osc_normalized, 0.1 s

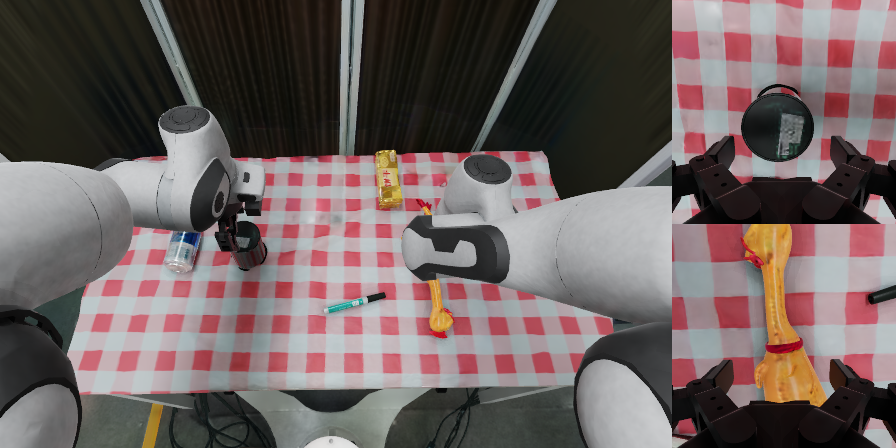R 455 -227 84, -1 0 -100, 2 100 0, 85. L 494 211 141, 0 0 -100, -100 -3 0, 85. Camera 106 -9 867, 49 1 -87, 2 -100 0

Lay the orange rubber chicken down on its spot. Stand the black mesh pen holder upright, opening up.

[-0.001, -0.001, -0.073, 0.000, -0.004, -0.002, -1.00, 0.006, 0.056, -0.039, 0.000, 0.000, 0.000, -1.00]
